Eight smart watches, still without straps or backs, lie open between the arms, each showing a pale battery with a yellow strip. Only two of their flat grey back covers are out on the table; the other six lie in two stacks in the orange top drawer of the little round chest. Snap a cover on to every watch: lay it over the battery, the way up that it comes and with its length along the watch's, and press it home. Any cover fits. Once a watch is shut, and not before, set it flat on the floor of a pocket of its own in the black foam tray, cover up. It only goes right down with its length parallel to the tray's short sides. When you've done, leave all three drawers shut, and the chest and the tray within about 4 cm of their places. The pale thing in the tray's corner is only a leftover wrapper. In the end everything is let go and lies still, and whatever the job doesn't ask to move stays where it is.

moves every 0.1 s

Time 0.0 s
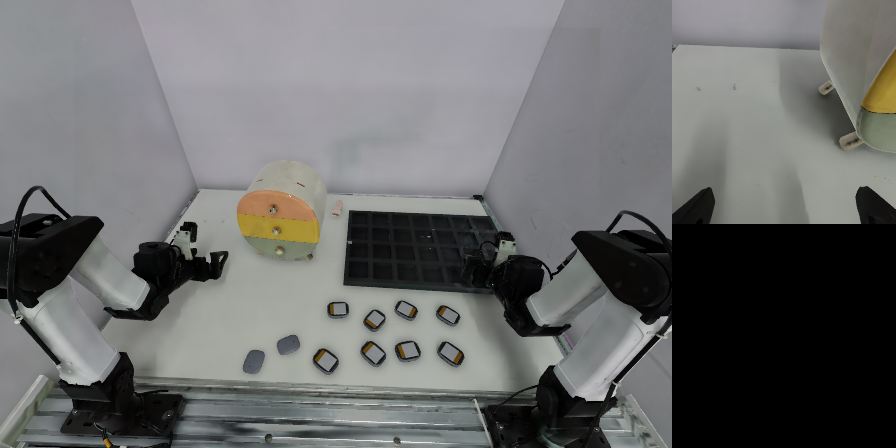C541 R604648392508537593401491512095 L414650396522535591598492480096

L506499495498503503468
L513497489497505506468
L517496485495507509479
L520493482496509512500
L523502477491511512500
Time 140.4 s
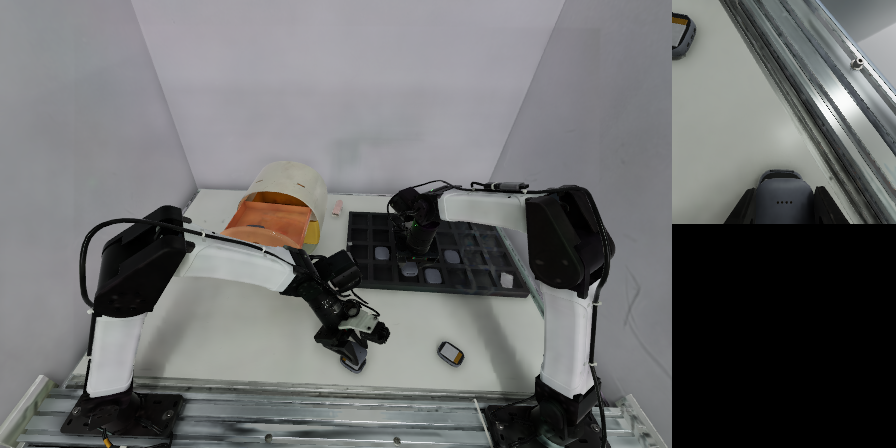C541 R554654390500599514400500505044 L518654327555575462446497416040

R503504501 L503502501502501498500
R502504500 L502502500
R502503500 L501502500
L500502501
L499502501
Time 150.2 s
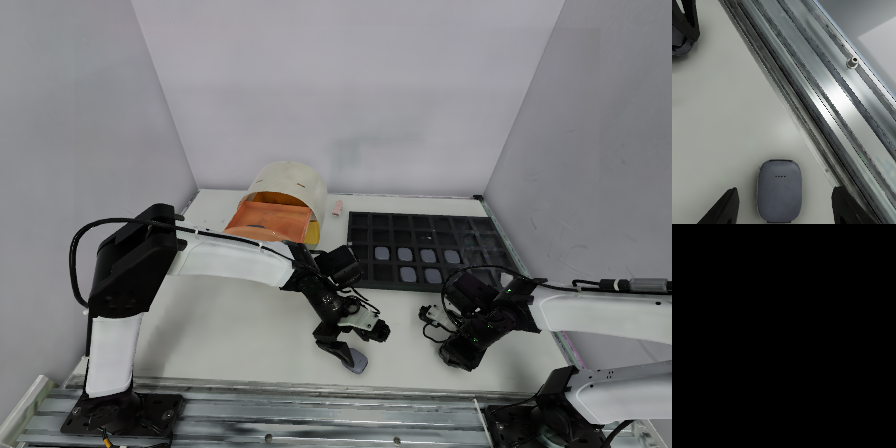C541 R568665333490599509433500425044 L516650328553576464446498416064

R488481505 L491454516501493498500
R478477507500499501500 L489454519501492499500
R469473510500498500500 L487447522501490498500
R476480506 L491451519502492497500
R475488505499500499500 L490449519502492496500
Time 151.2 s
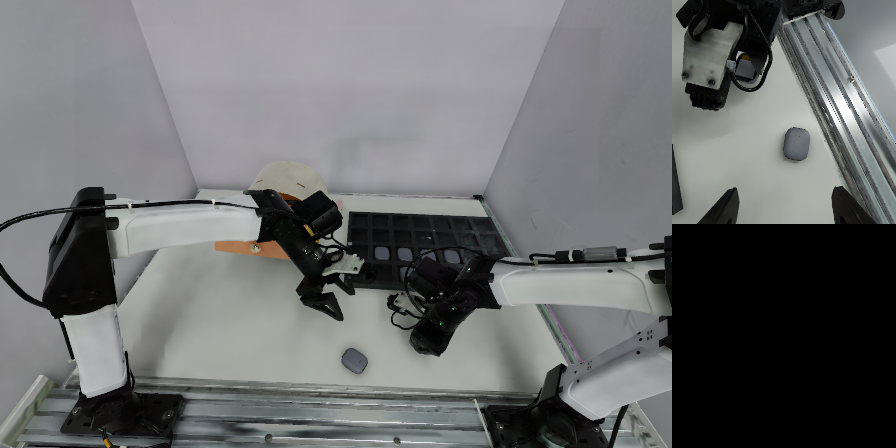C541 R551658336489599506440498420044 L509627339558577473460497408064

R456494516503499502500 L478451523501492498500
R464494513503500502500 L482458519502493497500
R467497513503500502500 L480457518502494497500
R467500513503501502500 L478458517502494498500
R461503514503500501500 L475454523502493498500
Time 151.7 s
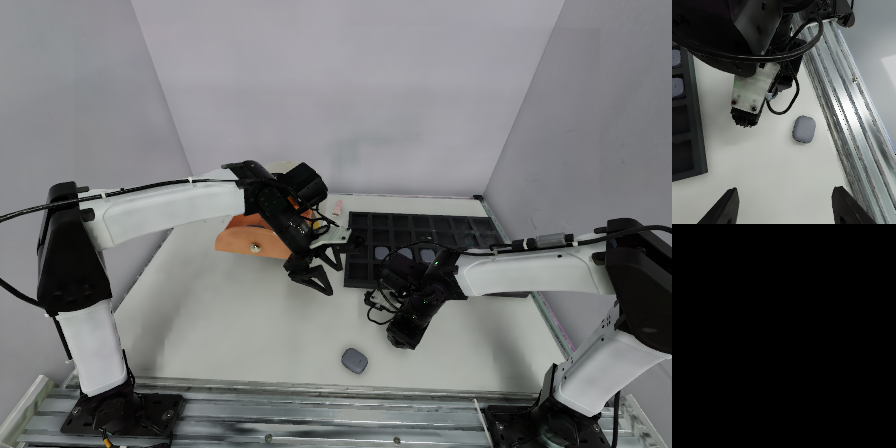C541 R538660340489599505443498418044 L502615348560577478470497405064

R468502512503500502500 L479462519502495497500
R479502509504501502500 L476465518502495497494
R490503507504502502500 L474466516501495497494
R493507506504503502500 L471460521502494496495
R495507505503503501500 L477463517503496495500
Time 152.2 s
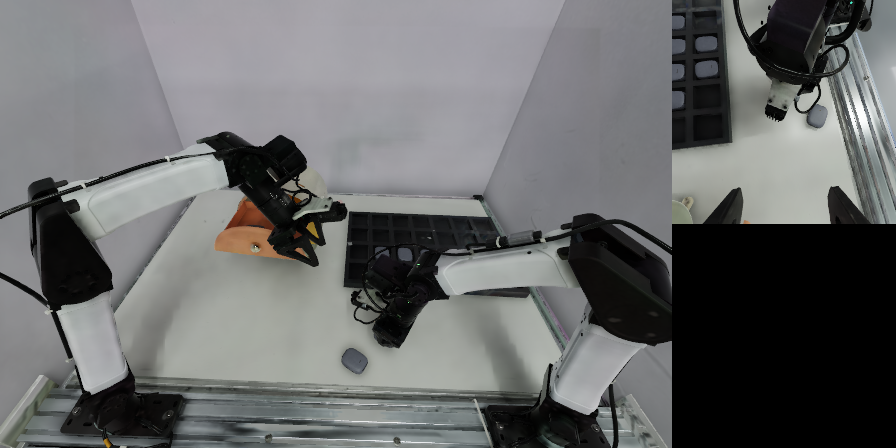C541 R532662342487599506444497417044 L495608357561578484479496402059

R497507503502503500500 L476464515502496495500
R498505503502502500500 L474466514501496495500
R498504502502502500500 L469463519501494495500
R499504502502502500500 L476468515502495495500
R499503502502502499500 L475472514501495495500
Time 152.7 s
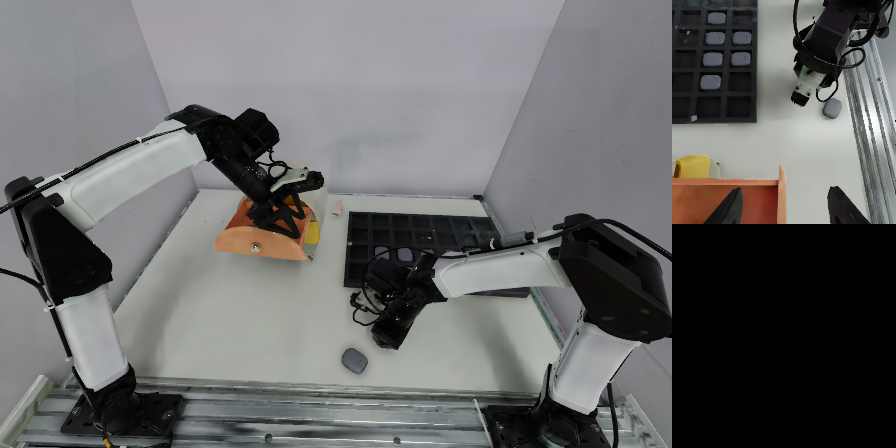C541 R531665342487599506444497417044 L484599368563577493491498400058

R499503502502502499500 L475475513500495495500
R499502502502502499500 L469472519501493494500
R499501502502502500500 L475474516502494494500
R499500502502502500522 L474479515501495494500
R500500501502502500522 L474482513501496494500
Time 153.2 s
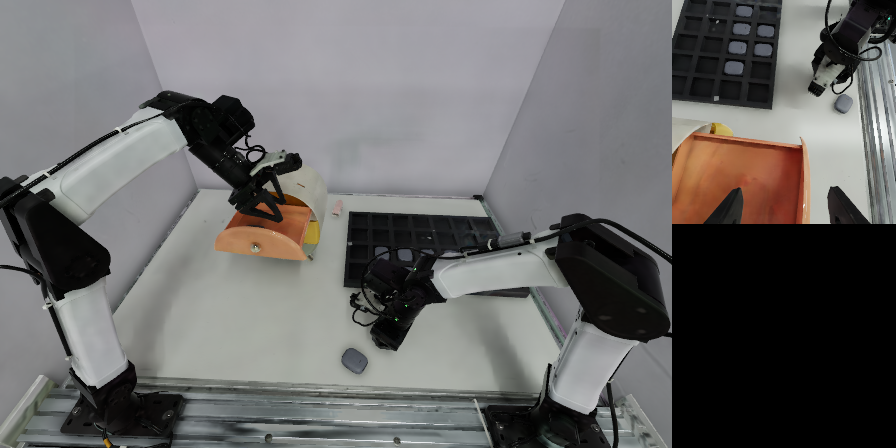C541 R531665343487599506444498417057 L474595375565576499501498400058

R500500501502502499517 L467480519502494493500
L474482516502495494500
L474487513502497495500
R501499501 L474491511502499495500
R501498500 L467496514502499495500
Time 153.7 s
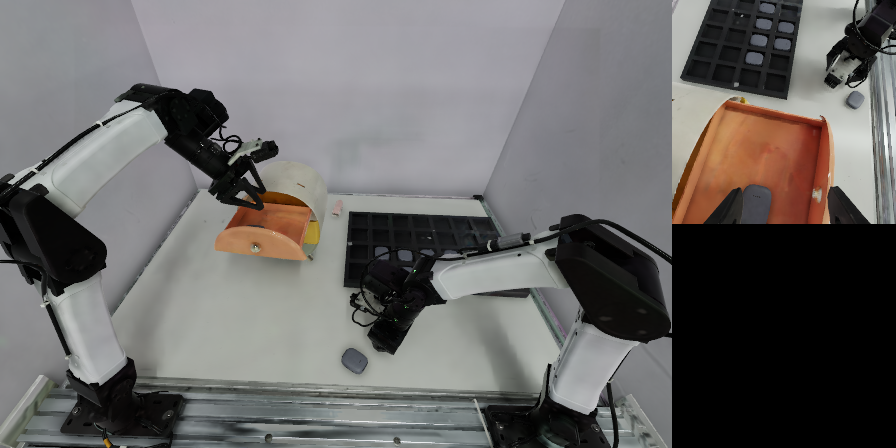C541 R531665343488599508442499418066 L461593383567574505510498401058

R500498500 L473496512502499495500
R500491500 L474505509502501496500
R500485500 L477513506501504497500
R500478500 L471521507500504498500
R499478500 L476514507500503498500
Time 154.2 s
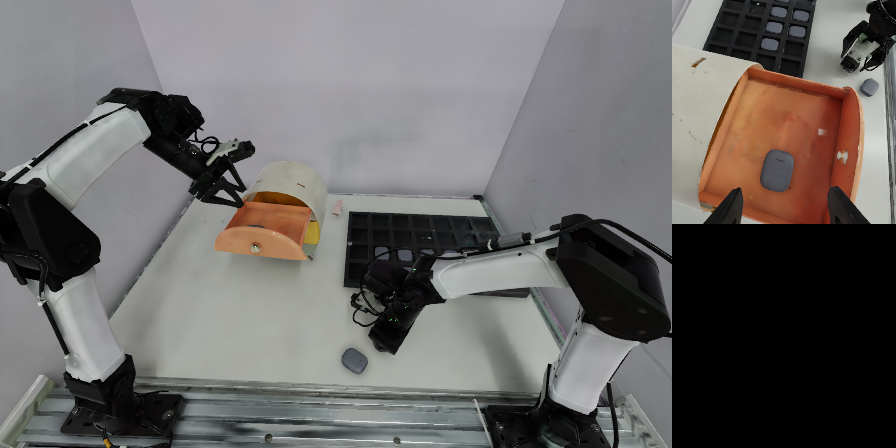C541 R531664343489599507442500418066 L449597389567574509514499401058

R495475499 L481521505500504498500
R492476496 L486529502499506498500
R490476494 L486536502499507498500
R485478491 L496531504502509500500
R482480488 L510525504503512501500
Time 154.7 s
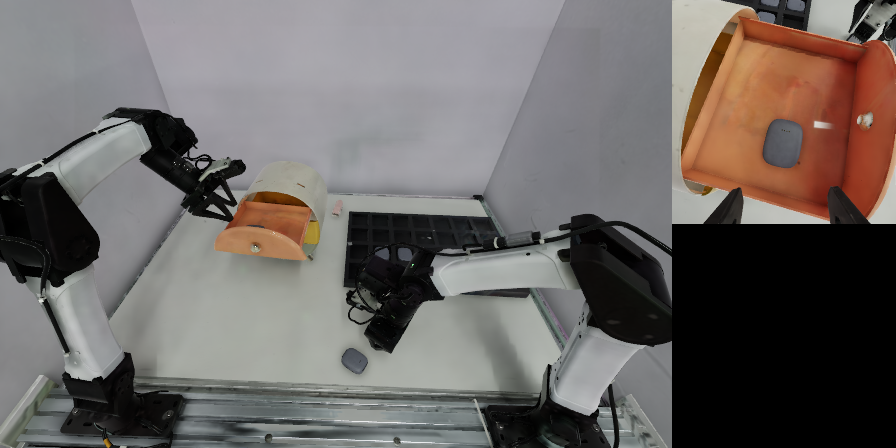C541 R528660341489599508443500418066 L442608390565576503509496401058

R480483485500499501500 L522522502504515503500
R478485484 L525523500503516505500
R479490484 L525524500503516507500
R480494484 L523524502504515508500
R481496484 L517516503505511506500
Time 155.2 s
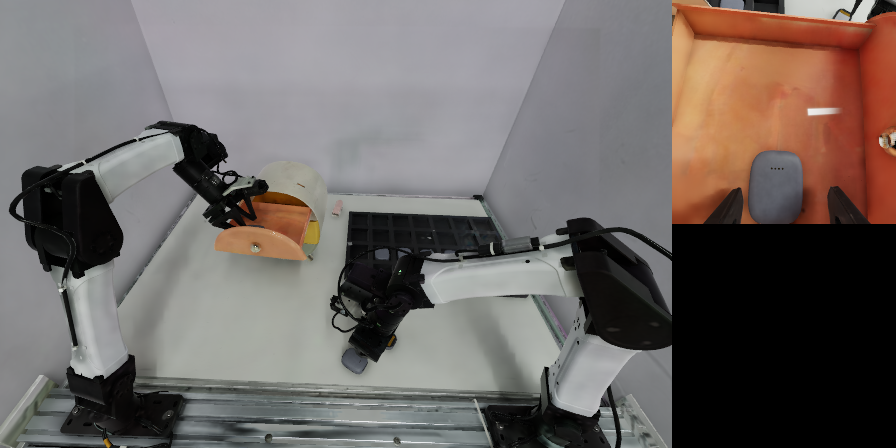C541 R519656334486599508445499417066 L452619388559580490491494401058

R481495484 L513510503505507503500
R482498486 L506503504505503501500
R484503488500501499500 L503500505504501500500
R491510493 L501500504503501500500
R496513498 L501501502
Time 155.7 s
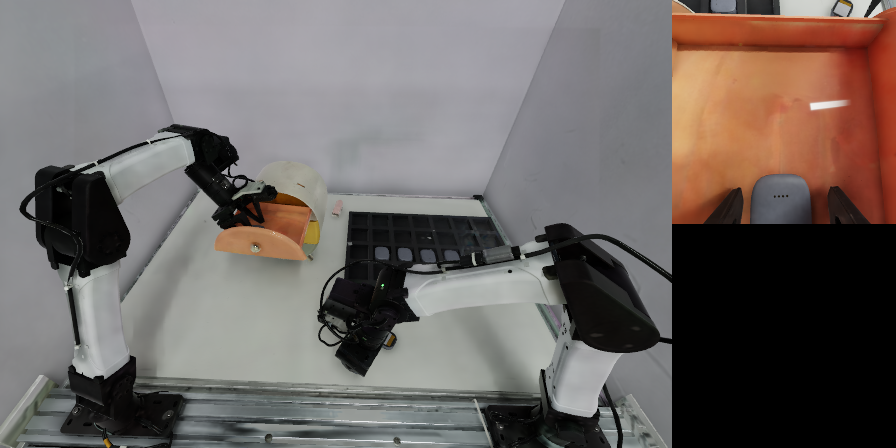C541 R513658329488599508445500417066 L455620389557581490487497401058

R496512502
R497511502
R499512501
R499509501
R499509501 L501502500
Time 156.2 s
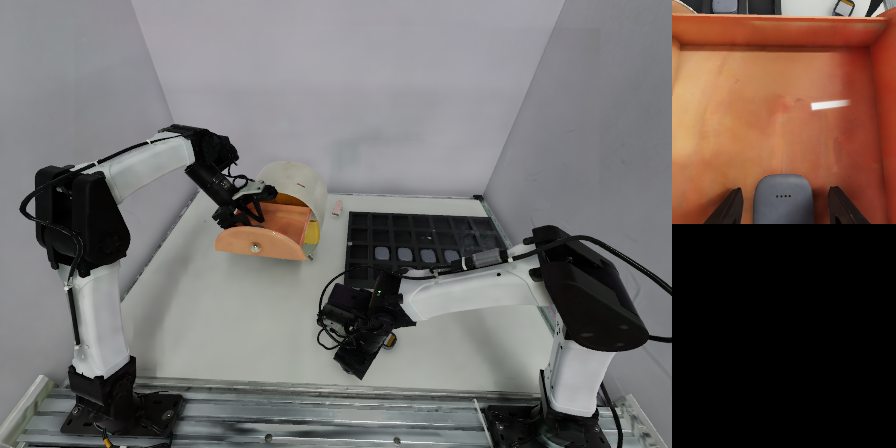C541 R513661329488599508444500417066 L455620389557581491487498401058

R499509501 L502503499
R500511501 L502503499
R500509501 L501503498
R500506501 L501502499
R500503501 L501501498
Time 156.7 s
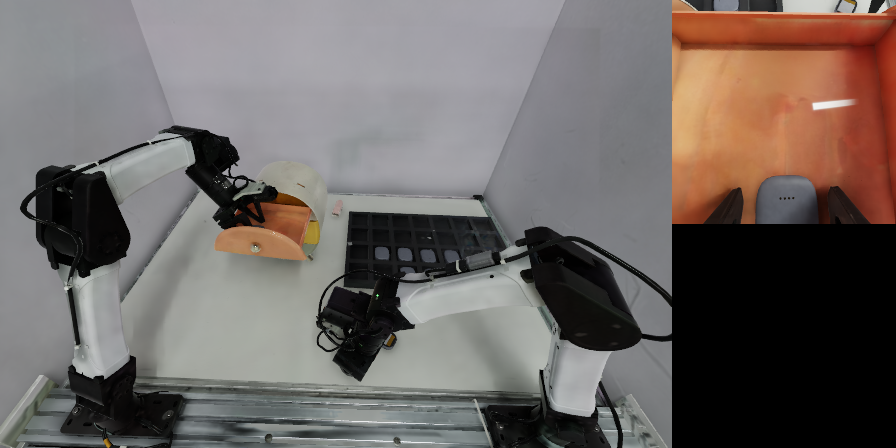C541 R512664329488599508444500417066 L456621390557581492487499401058

L501501498
R501502500 L501501498
R501502500 L500501498
R501502500
hold
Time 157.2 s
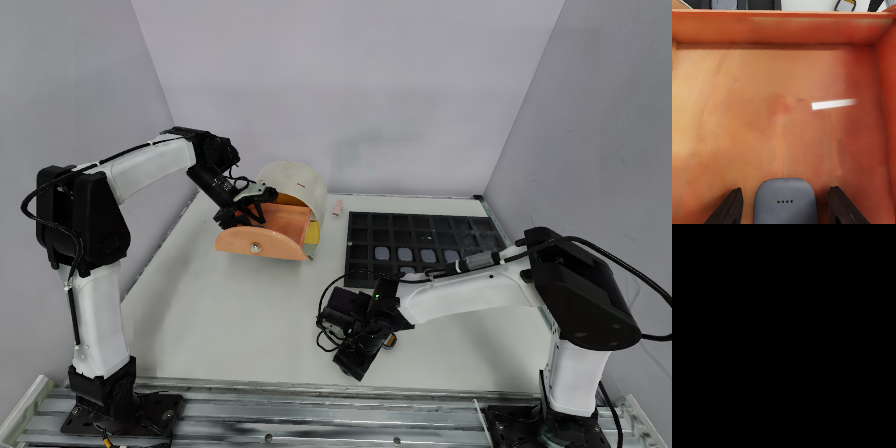C541 R512664329487599508444500417066 L456622389557581491487499401058

hold
hold
hold
hold
R500500500500499500470 L500499499500500500477
R500500500500499500470 L500499499500500500477
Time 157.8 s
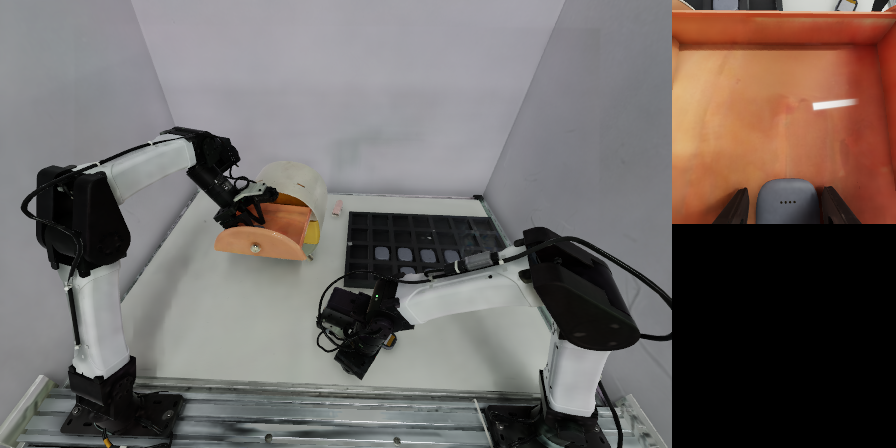C541 R512664329488599508444500417056 L456622390557581492487499401050

R500500500500499500480 L500499499500500500485
R501500501500500500494 L499498499
R501500500500500500494 L499498499
R501500500500500500494 L499498499
R501499500500500500504 L500498499500500500506
L500498499
R501492500 L500492499
R501486500 L500487499
R509475507500504500500 L502474499500496497500
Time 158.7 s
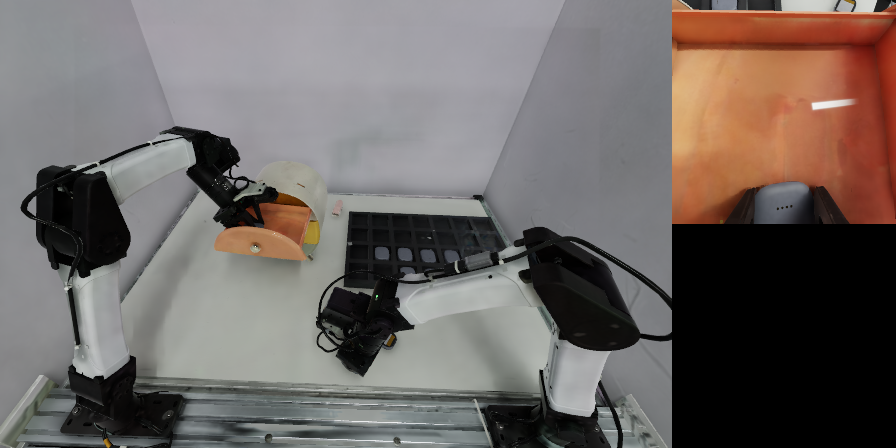C541 R512664329488599508444500417042 L456621389557581491487498401040

R517465513500509500500 L504463501500493494500
R526460521500514500500 L507455502501490491500
R529458528501518502500 L509449501501488489500
R531466529501518502500 L519446496501491488500
R531475525500517501500 L527445494500494488500
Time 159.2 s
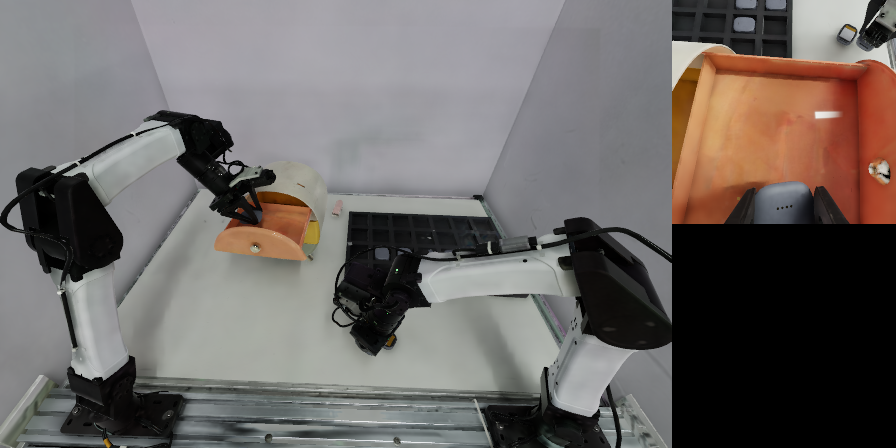C541 R521655337489599510433500426042 L457609389562579498496500400040

R530482520500515500500 L533448493500497489500
R530487518499514500500 L539456486499500490500
R530487519500513500500 L542467481497502492500
R530488520500513501500 L542475479495502493500
R529488521501513501500 L541483477496504495500
